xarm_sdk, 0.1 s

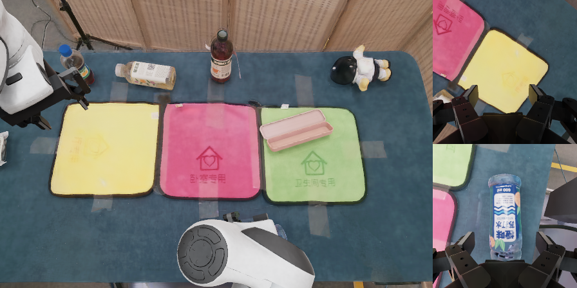R 265 -80 124, 7 -25 -96, -96 -28 0, 83. L 474 294 310, -2 -2 -100, -62 78 -1, 69. Camera 235 -11 836, 36 2 -93, 7 -100 1
right.set_servo_cartesian([264.5, -80.0, 124.4, 180.0, -15.3, -73.5])
right.set_gripper_position(830)
left.set_servo_cartesian([473.8, 293.9, 310.3, -179.6, -1.8, -141.6])
left.set_gripper_position(689)

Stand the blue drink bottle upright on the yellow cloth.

right.set_servo_cartesian([264.9, -79.9, 124.5, 180.1, -15.4, -73.5])
right.set_gripper_position(829)
left.set_servo_cartesian([460.7, 298.7, 315.3, -179.9, -0.3, -141.1])
